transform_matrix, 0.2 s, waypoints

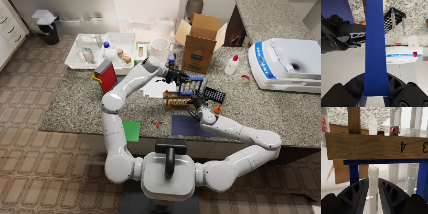R 558 -152 186, 96 28 -7, -28 96 -1, 15. L 559 -104 287, 9 -90 -42, 99 10 1, 20. Camera -166 30 1079, 54 3 -84, 8 -100 1
right matrix: -0.066 -0.280 0.958 0.558 -0.026 0.960 0.279 -0.152 -0.997 -0.007 -0.071 0.186; gripper: 0.015
left matrix: -0.035 0.995 0.094 0.559 0.415 0.100 -0.904 -0.104 -0.909 0.007 -0.417 0.287; gripper: 0.020

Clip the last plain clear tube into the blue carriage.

right matrix: -0.072 -0.280 0.957 0.558 -0.029 0.960 0.279 -0.153 -0.997 -0.007 -0.077 0.182; gripper: 0.000
left matrix: -0.042 0.995 0.095 0.559 0.421 0.104 -0.901 -0.105 -0.906 0.002 -0.424 0.281; gripper: 0.000
